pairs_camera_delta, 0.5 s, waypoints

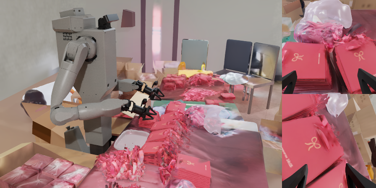R 87 153 1822, 92 36 16, 34 -54 -77, 56. L 164 28 2099, 87 45 -18, -34 32 -88, 89. Camera 925, 0 -94 -34

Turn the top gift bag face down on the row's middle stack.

R: position x=+19 y=+5 z=+16 rotation rx=-10.7 ry=-7.4 rz=-1.0 grip=-1 | L: position x=-1 y=+1 z=+2
